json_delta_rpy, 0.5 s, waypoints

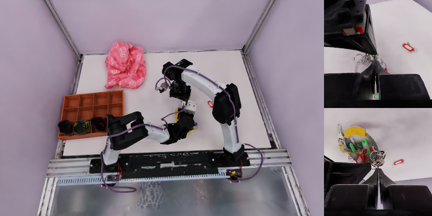R 294 -105 116, -5 -9 -99, 94 -34 -1, 3. L 263 -107 104, 93 -33 -14, -34 -94 -1, 2. Camera -177 47 947, 47 -2 -89, -5 -100 0

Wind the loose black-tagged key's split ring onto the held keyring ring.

{"right": {"position": {"x": -5.5, "y": -9.8, "z": 3.9}, "rotation": {"roll": -2.8, "pitch": 1.2, "yaw": -0.3}, "grip": 0.00}, "left": {"position": {"x": -0.4, "y": 0.2, "z": -1.1}, "rotation": {"roll": 0.4, "pitch": -0.1, "yaw": 0.2}, "grip": 0.00}}
